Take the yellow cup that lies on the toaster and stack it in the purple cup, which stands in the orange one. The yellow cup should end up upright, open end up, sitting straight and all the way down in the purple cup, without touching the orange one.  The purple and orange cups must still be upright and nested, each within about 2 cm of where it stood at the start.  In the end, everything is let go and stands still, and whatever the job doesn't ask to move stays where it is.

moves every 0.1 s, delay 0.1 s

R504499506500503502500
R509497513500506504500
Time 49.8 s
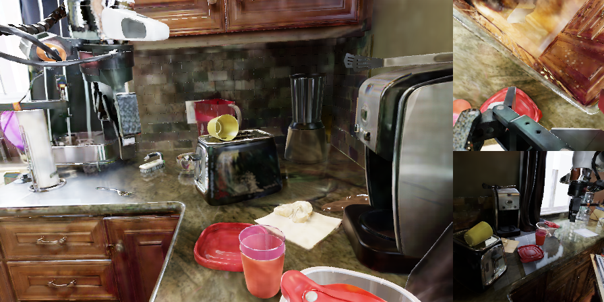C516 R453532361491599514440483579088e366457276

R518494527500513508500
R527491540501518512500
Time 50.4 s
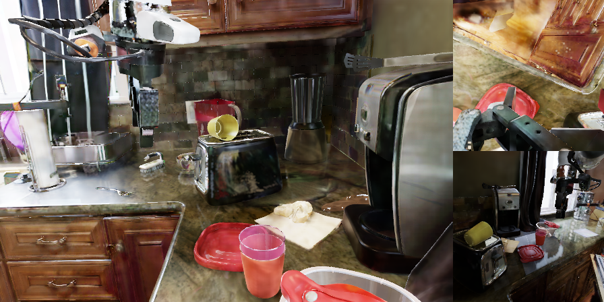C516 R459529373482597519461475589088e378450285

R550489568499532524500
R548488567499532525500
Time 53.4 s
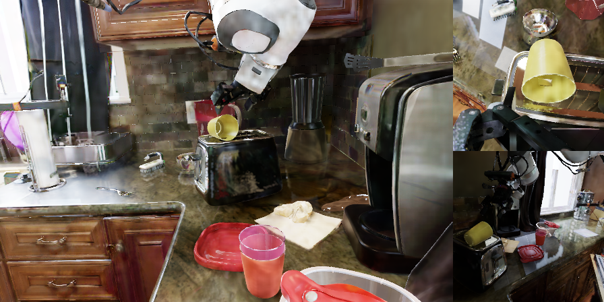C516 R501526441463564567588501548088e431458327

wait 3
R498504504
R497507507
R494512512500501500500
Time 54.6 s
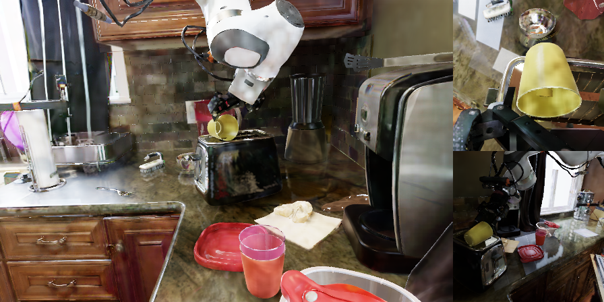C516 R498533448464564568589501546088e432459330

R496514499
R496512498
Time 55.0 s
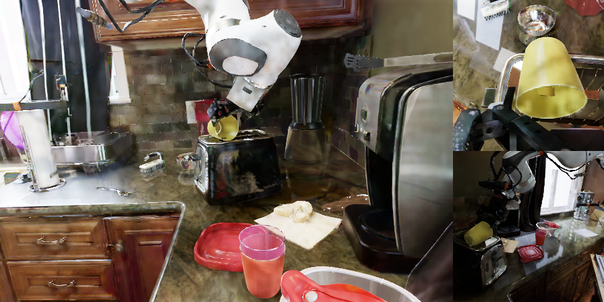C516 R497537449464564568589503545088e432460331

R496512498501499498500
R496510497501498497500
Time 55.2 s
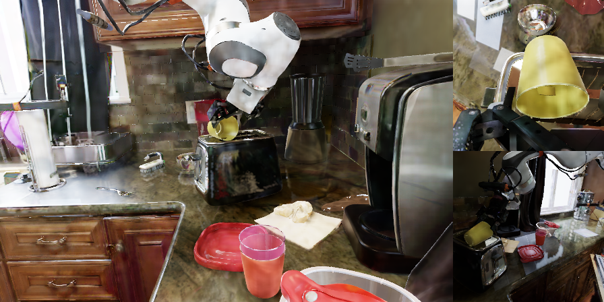C516 R497538449464564568589503545088e432460332

R496510497501498497500
R496509497502498498500
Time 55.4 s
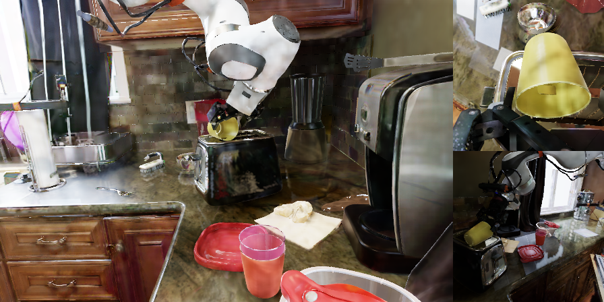C516 R497539450464564568589503545088e432460332

R497508497502498498500
R497507496501498498500
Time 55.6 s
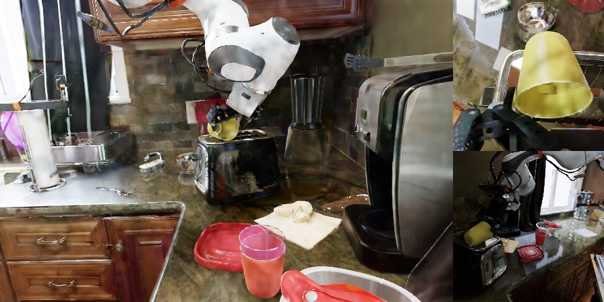C516 R497540450464564568589503545088e433460332

R497506496501498498500
R497505496501498497500
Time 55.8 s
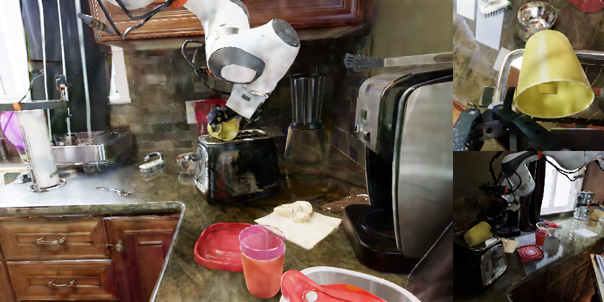C516 R497540450464564568589503545088e433461332

R497504496501498497500
R497504496501498497500
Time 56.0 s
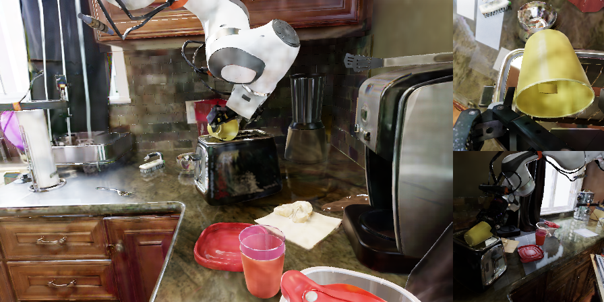C516 R497540450464564568589503545088e433461332

R497503496501499498460
R497501497501500499460
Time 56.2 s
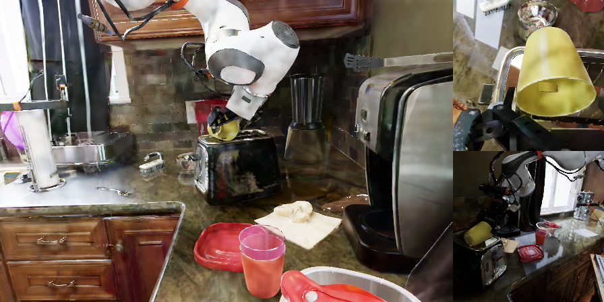C516 R497541450464564568589501546087e433461332

R498499497501500499460
R498498498500500500460
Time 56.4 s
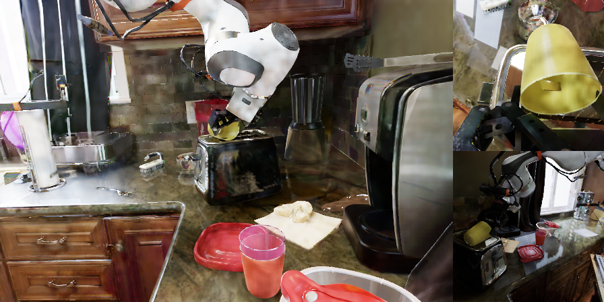C516 R497542449465564568589501546077e433461332

R498498498500500500460
R498498498500500500460
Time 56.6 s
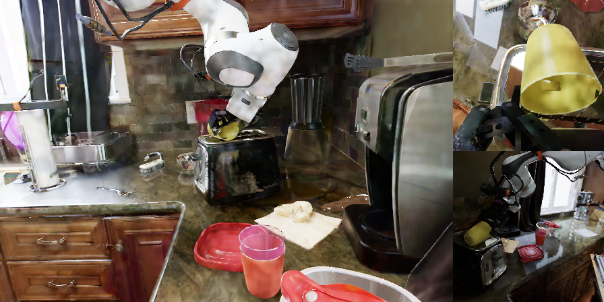C516 R497542449465564568589500546077e433460332

R499498499
R500498499
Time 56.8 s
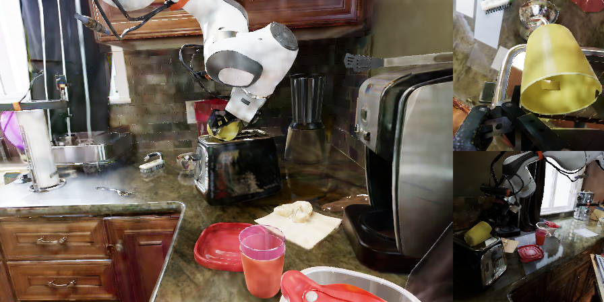C516 R496542449465564568589500546077e432460332

hold
hold
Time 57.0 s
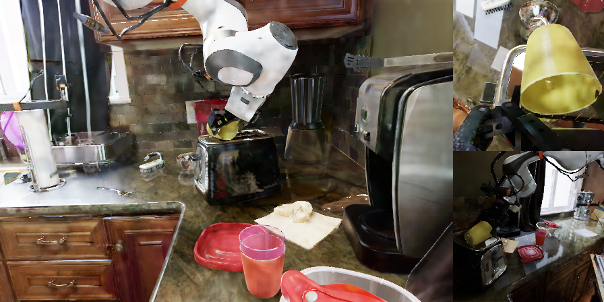C516 R496541449465564568589500546077e432460332

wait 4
R501493497
R502487493498500500490
R504479480492501497490
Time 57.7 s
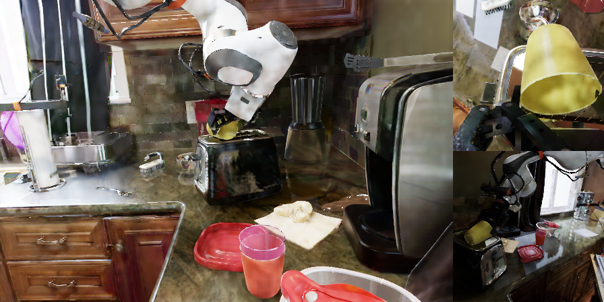C516 R496541449465564568589500546077e432460331

R506474467486502495490
R506475455482502494490
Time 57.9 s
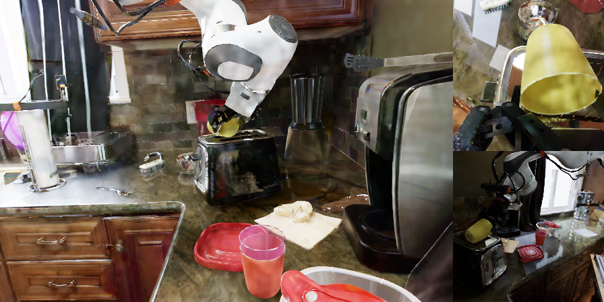C516 R497539447467567567589499546077e431459330

R503478449480502494490
R500485451481502495490
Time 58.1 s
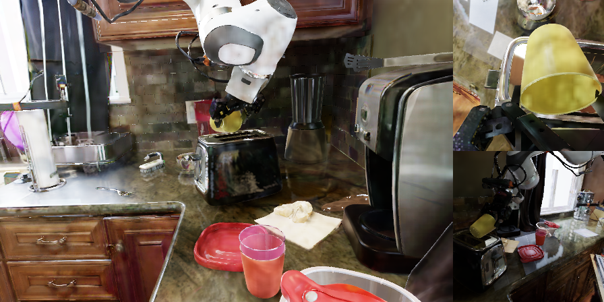C516 R499534441471573562589498545077e428456328

R500491450480502495490
R500495449479503495490
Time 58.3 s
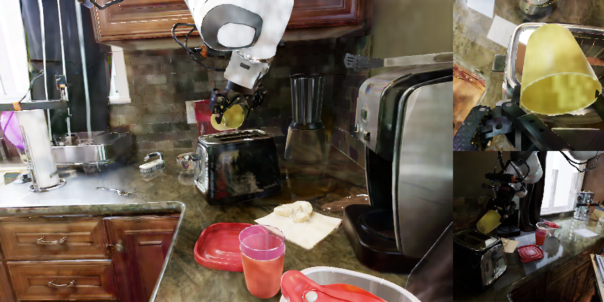C516 R500531435474579556590498544077e425454325

R501497451480503495490
R502498450480503495490
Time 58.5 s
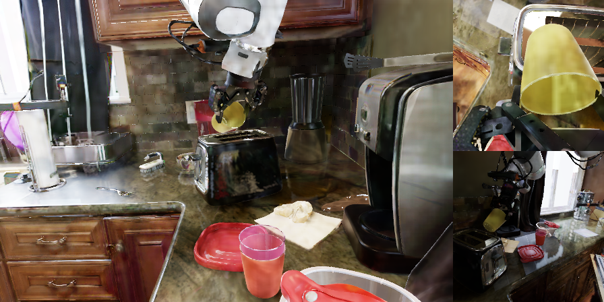C516 R501531428478585549590498544077e423453323

R502498447480503495490
R503499449481503495490
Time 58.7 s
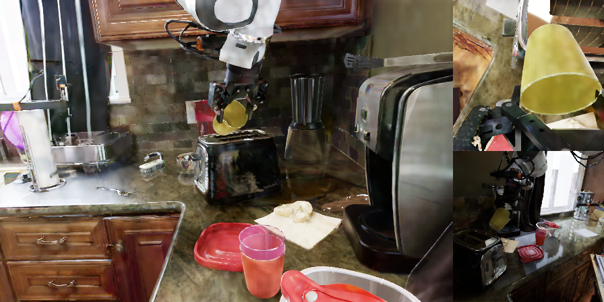C516 R502530421482589542590498543077e421452321

R503499448481503495490
R503500446480504494490
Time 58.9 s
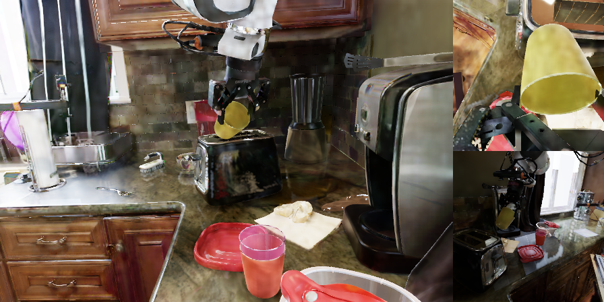C516 R503530416484592536591499543077e419451319

R503500448481504494490
R503501447480504494490
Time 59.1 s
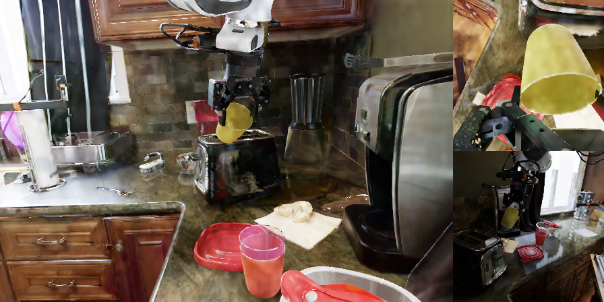C516 R505530408489596526591499542077e417450317

R503501446480504494490
R504501448481504494490
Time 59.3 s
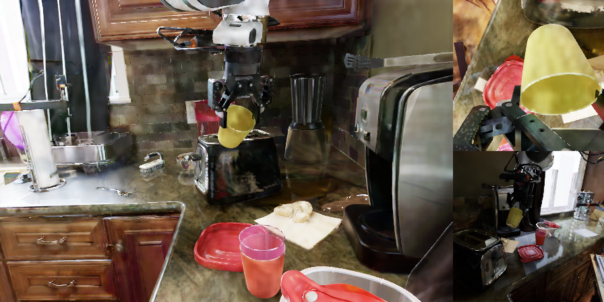C516 R505531401493598518591499541077e416449316

R504502447481504494490
R505503446480504493490
